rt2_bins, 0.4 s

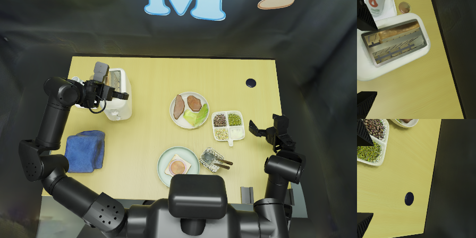R 481 -329 132, 78 24 -58, 29 -96 1, 108. L 548 352 228, 46 -6 -89, -27 -96 -8, 100. Camera 14 31 1256, 37 2 -93, 3 -100 -1

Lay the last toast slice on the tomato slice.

0 128 128 128 128 128 128 0 167 166 142 115 123 196 18
